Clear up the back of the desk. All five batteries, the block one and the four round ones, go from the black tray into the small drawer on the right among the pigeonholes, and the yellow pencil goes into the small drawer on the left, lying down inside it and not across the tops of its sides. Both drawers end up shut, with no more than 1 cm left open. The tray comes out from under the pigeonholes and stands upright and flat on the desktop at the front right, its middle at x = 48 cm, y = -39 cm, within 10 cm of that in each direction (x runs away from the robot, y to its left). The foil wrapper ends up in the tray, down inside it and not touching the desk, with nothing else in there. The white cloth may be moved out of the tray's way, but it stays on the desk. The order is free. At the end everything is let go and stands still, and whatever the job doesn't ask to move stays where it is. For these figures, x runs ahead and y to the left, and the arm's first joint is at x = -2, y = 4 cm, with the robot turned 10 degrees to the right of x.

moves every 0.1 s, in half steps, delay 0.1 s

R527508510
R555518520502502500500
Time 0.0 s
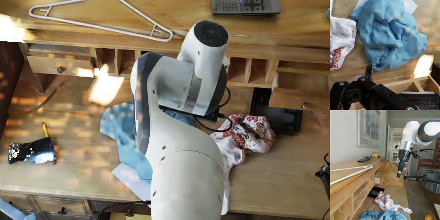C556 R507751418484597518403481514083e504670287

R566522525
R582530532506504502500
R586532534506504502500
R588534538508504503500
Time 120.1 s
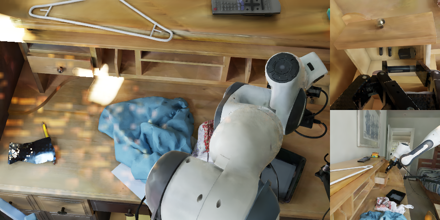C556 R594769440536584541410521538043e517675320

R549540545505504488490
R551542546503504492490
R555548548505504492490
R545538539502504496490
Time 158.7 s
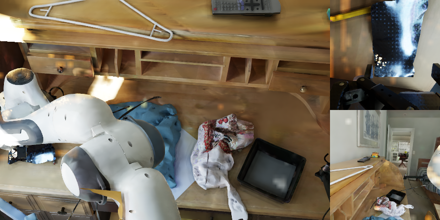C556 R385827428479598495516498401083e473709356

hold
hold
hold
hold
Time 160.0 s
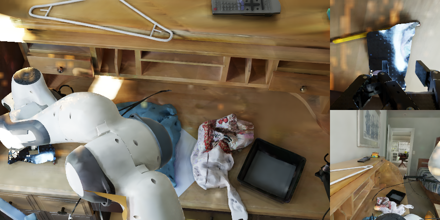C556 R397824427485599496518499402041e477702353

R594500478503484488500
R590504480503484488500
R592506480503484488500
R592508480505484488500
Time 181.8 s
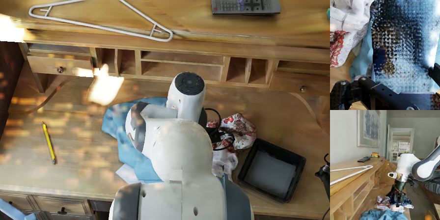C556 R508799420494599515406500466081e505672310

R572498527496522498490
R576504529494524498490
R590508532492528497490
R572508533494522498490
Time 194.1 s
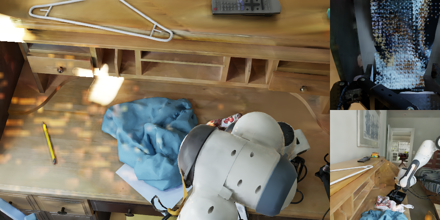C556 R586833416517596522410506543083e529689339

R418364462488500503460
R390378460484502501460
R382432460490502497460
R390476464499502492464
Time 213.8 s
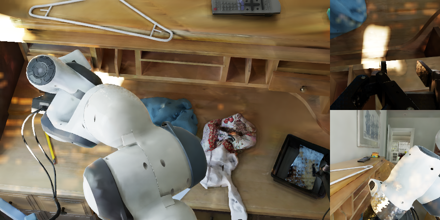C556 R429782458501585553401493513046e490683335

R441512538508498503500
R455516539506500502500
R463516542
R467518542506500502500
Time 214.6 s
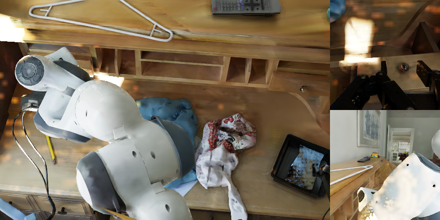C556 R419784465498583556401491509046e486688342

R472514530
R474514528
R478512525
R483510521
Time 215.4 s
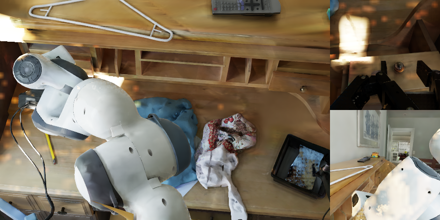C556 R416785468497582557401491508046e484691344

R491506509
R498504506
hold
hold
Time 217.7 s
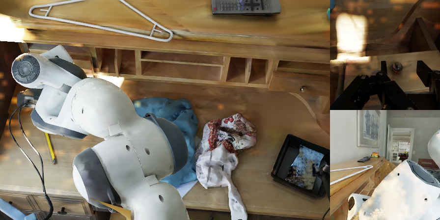C556 R415786470498582558401490509046e483693346

R498526536
R495524540
R493524540
R493522538
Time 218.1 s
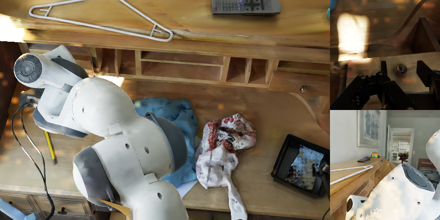C556 R416788472498582558401491510046e483694347

R493520538
R493520538
R494518536
R494518534
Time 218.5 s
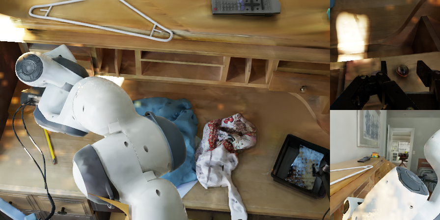C556 R417790474499582558401490511046e482696349

R494514530
R494512528
R494510526
R494510524
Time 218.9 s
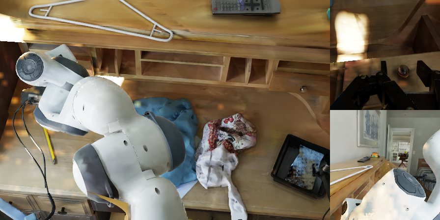C556 R417791475499582558401490511046e482697350

R494510524
R495510522
R495510520
R495508514
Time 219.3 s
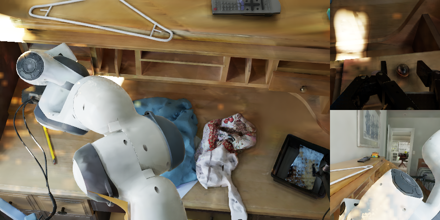C556 R417791477499582558401491510046e482698351

R493504508
R494500502
R494498498
R496498496
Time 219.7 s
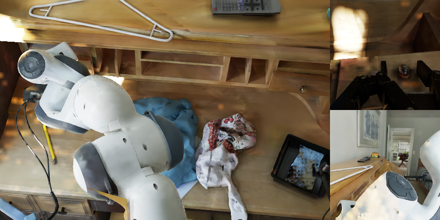C556 R416792478498581558401491509046e481700352

R498498496
R498500496
R500500496
R502500496
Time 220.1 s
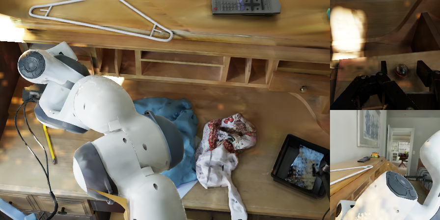C556 R415792478497581558401490509046e481700352

R502500496
R502500496
R502500496
R502500496
R502500496
R502500496
R502500496
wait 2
R502498498500500500460
R502498498500500500460
R502498498500500500460
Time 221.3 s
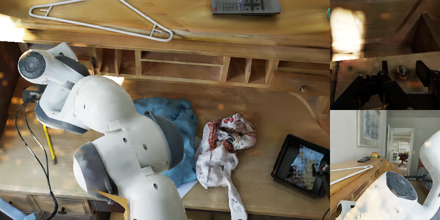C556 R416792478497582558401490509039e481700352

R500498498500500500467
R500498498500500500477
R502498498500500500480
R502498498500500500480
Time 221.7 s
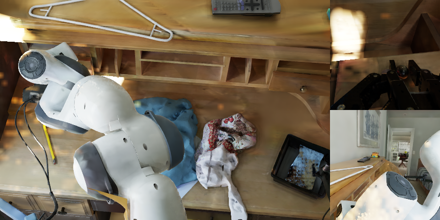C556 R416792478497582558401490509021e482699352

R502498498500500500480
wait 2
R498498470
R496498442
R496498436
R493498419
R492496409
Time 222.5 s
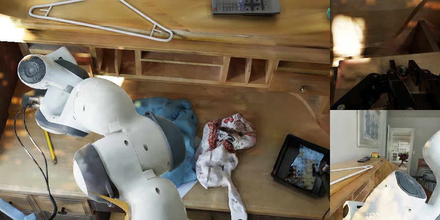C556 R415792472496582557401489508021e482696349

R495496422
R494496417
R493496421
R495496427
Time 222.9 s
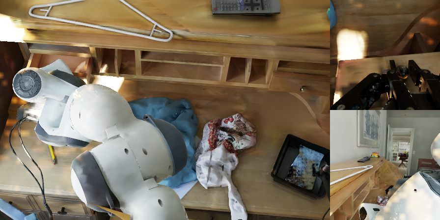C556 R414792460496583556401490508021e483691343

R498496448
R497496456504504498490
R498496464506504498490
R498496468506504498490
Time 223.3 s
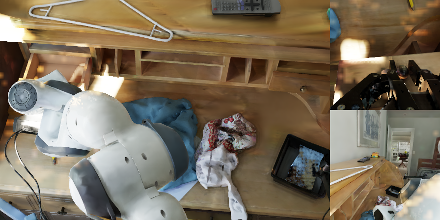C556 R413792452496583556401490508021e483687338

R500496476506504498490
R500496474
R498496468
R499496462
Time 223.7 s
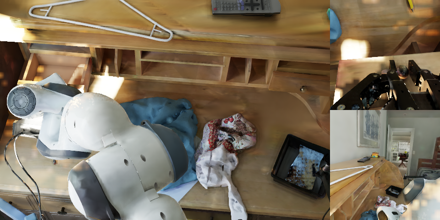C556 R413792451496582557401490508021e483686337

R497496456
R497496450
R498496448
R498496448
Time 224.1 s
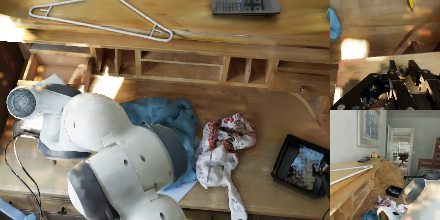C556 R413792451496581558401490507021e483686337

R498496448
R498496448
R498496448
R498496448
R498496448
R498496448
R498496448
R498498472500504500522
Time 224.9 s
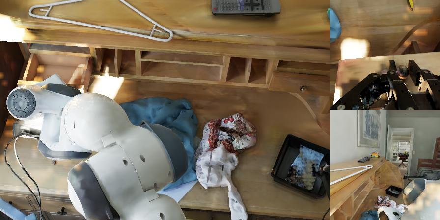C556 R413792451496581558401490507021e483686337

R500500498500504500522
R500500498500504500522
R498498504500504500514
R494488478
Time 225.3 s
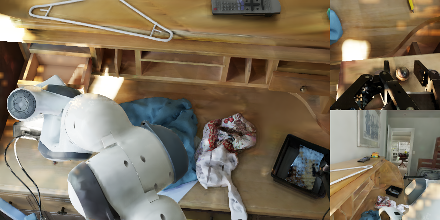C556 R413792450496581558401490508041e483686336

R491476451
R490474441
R487488427498496496500
R487506419497490492500
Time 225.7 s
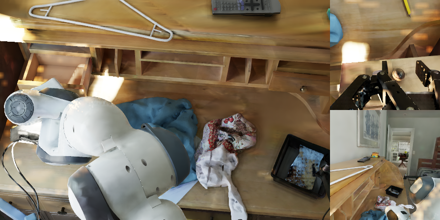C556 R412791444495582558401490506043e484683333

R488522417495486490500
R487544423493478485481
R487556433493472485481
R487558449495472486484
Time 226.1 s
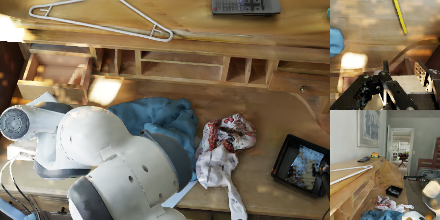C556 R410794431494584554400495498036e484681329

R493568461495468490494
R496576470493462491500
R497572482494466494500
R500582494494468496500
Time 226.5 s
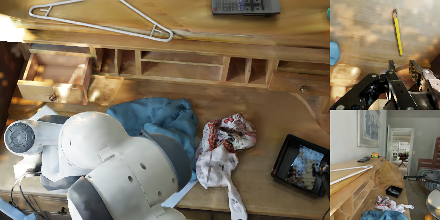C556 R410803422491587549402500483024e484681329

R498584502494470498500
R496584504494470498500
R493572508496476498500
R489562515498482498500
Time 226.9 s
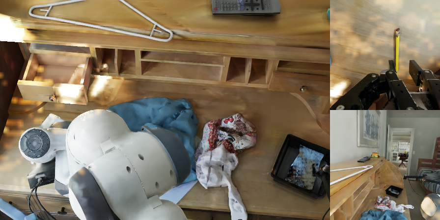C556 R412814419486589544405500469024e484684334

R485552521500488500500
R482544529502490500500
R480540533502492500500
R480536533502494500500
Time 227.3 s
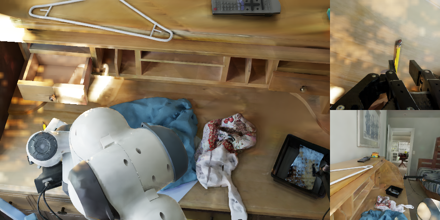C556 R413820418484590541407500463024e482687338

R478536531
R478534529502494500500
R480534529502494500500
R480532529
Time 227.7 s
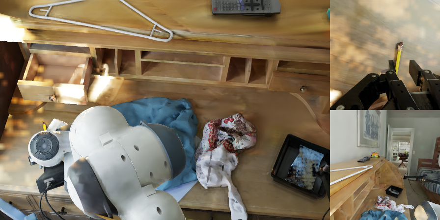C556 R412823419484590540407500462024e482689340

R482526527
R482520525
R482516525
R482514523
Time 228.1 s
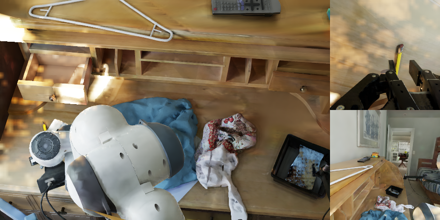C556 R412825420483590540408500462024e481690342

R482514523
R485514519
R487512513
R491506507
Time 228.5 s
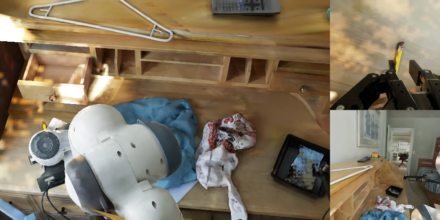C556 R411826422483590540409501459024e480691343

R496500504
hold
R502494498
R504496496
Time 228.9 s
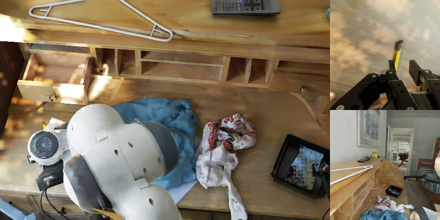C556 R409827423483590541408501460024e479693344

R504496496
R504496496
R502496496
R502496496
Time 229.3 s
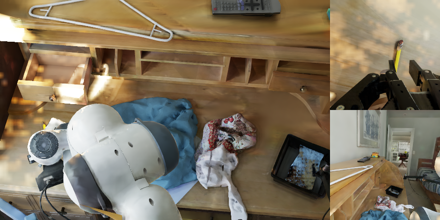C556 R409827423483590541408500460024e479693344

R502496496
R502496496
R504496496
R504496496
R504498496
R504498496
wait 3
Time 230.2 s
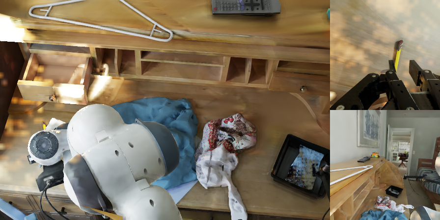C556 R410827423483590541408500460024e479692344

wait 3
R493518508500504500500
R489534513
R487534513
R483544519
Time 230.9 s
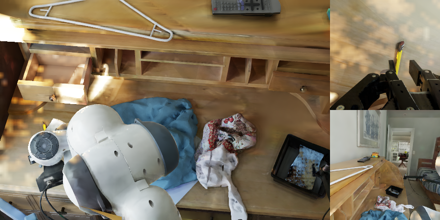C556 R410827423483590541408500462024e478693344

R480546525
R480548529
R480542527
R478538525
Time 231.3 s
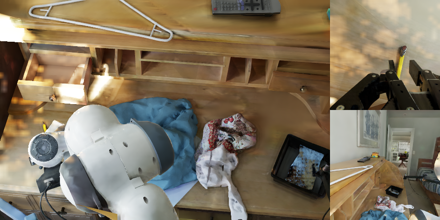C556 R410832424485590541407501462024e476695345

R478536523
R479534521
R481530519
R481528519
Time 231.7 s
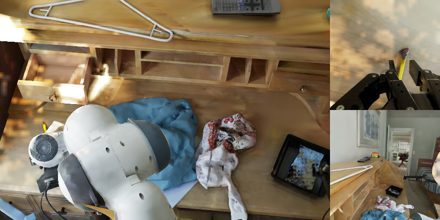C556 R410834425485590541407501463024e475698347

R483528519
R483526517
R483526515
R483522513
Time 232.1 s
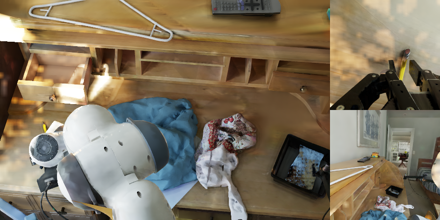C556 R409836426485590541407501463024e474699348

R483520513
R483516511
R485516511
R485516511
